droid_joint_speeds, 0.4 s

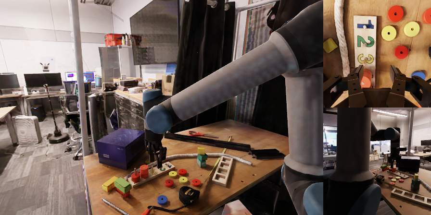R joints -336 -100 -111 -60 90 122, 518 84 83, -1 0 -100, -99 14 1, 49. Camera 48 473 471, 71 -66 -24, -68 -73 -3

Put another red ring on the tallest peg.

[-0.32, 0.25, -0.35, 0.10, -0.01, -0.38, 0.47]
